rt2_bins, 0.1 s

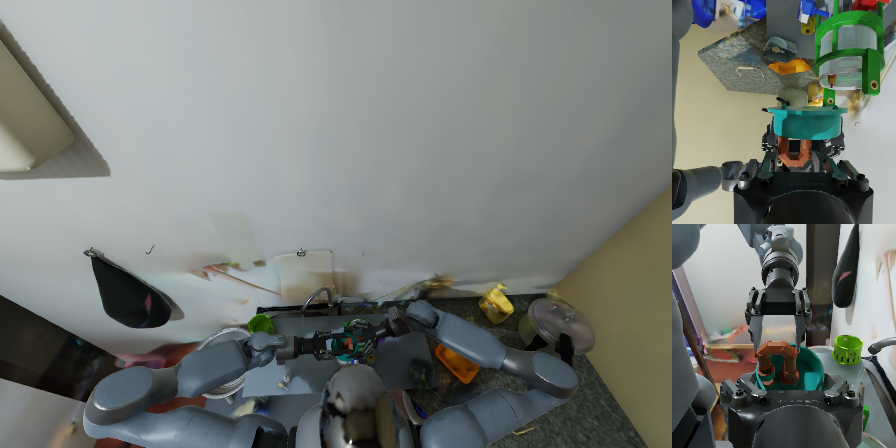R 297 -9 330, -12 88 -46, 99 10 -8, 86. L 285 -15 377, 8 -97 -22, 99 10 -7, 45. Camera -41 38 1313, 70 -3 -72, -5 -100 -1

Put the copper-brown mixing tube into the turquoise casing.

0 128 128 128 128 128 128 79 128 128 127 128 128 128 180
